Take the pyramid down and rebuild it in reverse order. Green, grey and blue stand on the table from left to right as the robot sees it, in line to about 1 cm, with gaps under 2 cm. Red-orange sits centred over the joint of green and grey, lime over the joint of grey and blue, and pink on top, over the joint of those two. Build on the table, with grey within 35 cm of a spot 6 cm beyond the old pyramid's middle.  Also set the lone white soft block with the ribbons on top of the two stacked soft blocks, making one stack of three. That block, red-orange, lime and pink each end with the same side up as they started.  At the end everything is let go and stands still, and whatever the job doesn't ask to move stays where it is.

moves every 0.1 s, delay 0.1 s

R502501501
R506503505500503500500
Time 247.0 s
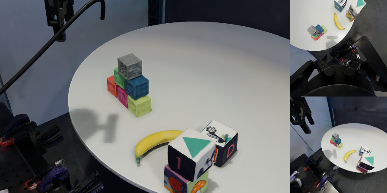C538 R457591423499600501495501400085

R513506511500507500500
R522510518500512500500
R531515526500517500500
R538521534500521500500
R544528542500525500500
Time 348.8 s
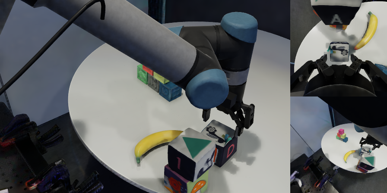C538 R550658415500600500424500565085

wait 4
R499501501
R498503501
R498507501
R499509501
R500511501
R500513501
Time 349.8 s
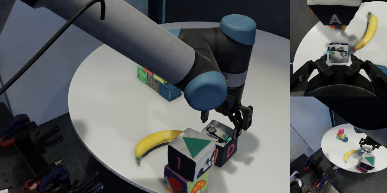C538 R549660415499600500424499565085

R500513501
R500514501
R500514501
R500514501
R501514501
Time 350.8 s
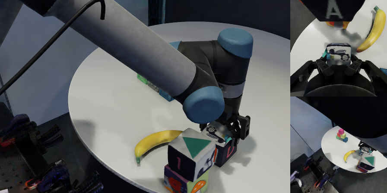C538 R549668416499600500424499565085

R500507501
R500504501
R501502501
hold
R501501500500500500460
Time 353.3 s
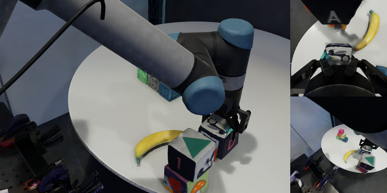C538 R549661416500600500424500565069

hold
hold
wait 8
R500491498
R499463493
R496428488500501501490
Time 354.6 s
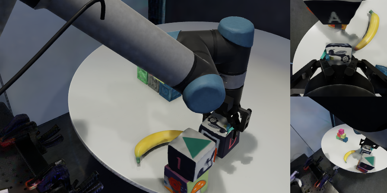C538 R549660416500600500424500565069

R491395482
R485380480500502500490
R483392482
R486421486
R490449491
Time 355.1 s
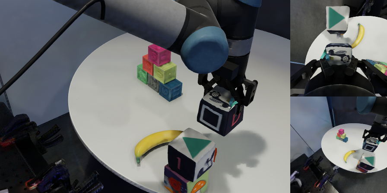C538 R545631411499600500425499566069

R495471495
R498484497
R499491498
R500494498
R500496499
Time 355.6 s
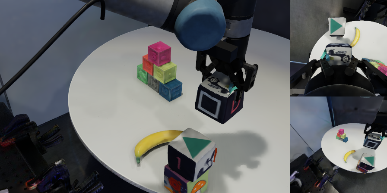C538 R544625410500600500425500567069

R501498499
hold
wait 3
R496501496
R493501491
R489500486500501500490
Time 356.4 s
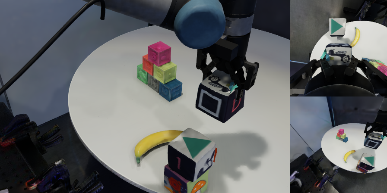C538 R544624409500600500425500567069

R487500484
R485500482
R485501481500502500490
R484501481
R484502481
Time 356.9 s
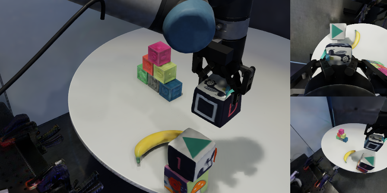C538 R540623404500600500426500567069

R483502480
R483502480
R483502480500501501490
R484501482
R485502482500502501490
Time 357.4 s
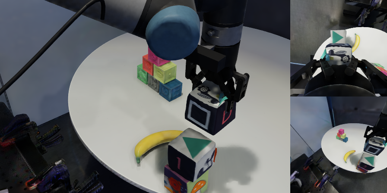C538 R535623398500600500427500568069

R484502482
R484502481
R484503482
R484504482
R485505482500501500490
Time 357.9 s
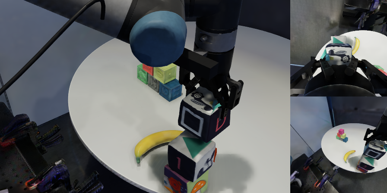C538 R532624393500600500428500569069

R485508483
R486511484
R489514488
R492516492
R495515496
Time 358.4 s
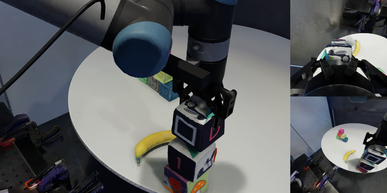C538 R528626388500600500428500570069

R496514498
R497512499
R498510500
R498508500
R498507500
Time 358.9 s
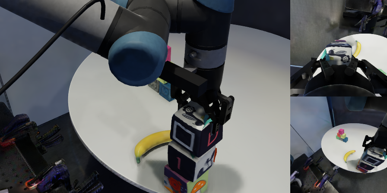C538 R528628387501600500428501570069

R498507500500500501516
R498507500500500501516
R498506500500500501516
R498504500500500501516
R499503500500500501516
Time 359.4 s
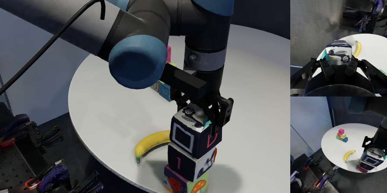C538 R528630387500600500428500570081

R499502500
R499495500
R499489500
R500482500
R501477500
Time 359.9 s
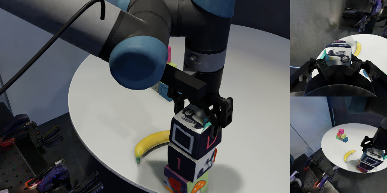C538 R527629387499600500428499570085

R501473500
R502471500
R502470500
R502470500
R501470500
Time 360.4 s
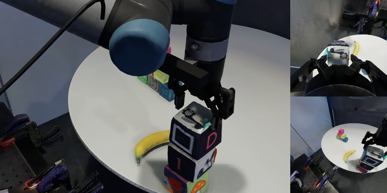C538 R527623387499600500428499570085

R501470500
R501470500
R501469500
R501475500
R501481500
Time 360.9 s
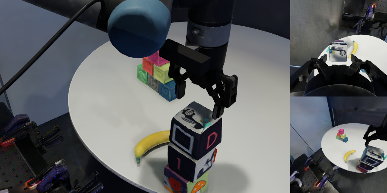C538 R527616387499600500428499570085

R501487500
R502491500
R501493500
R501496500
hold
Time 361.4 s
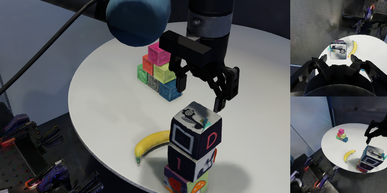C538 R527612387499600500428499570085

hold
hold
hold
hold
hold
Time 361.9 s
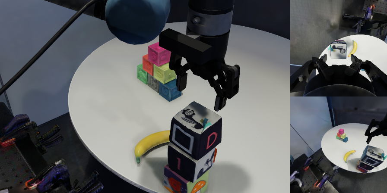C538 R527612387500600500428500570085

R500502500
R500502500
R499502500
R499502500
hold
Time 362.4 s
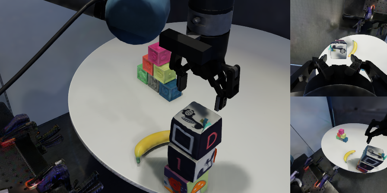C538 R527612387500600500428500570085

hold
hold
hold
hold
hold
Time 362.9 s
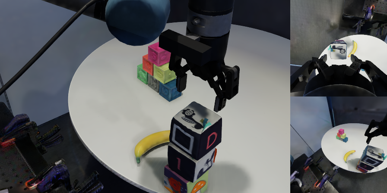C538 R527612387500600500428500570085

done
